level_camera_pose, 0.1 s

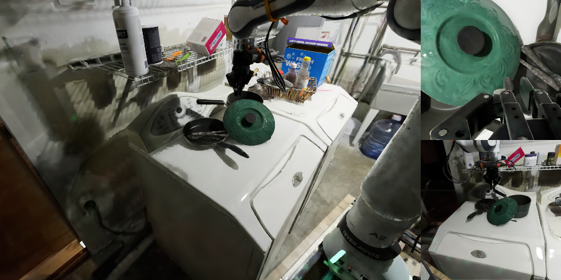R 120 335 787, -2 100 -3, -78 -3 -62, 12. Camera 547, 1 59 81, 100 -2 0
R530584447498600497422497438012

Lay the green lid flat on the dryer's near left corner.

R535587445497599511421504438044
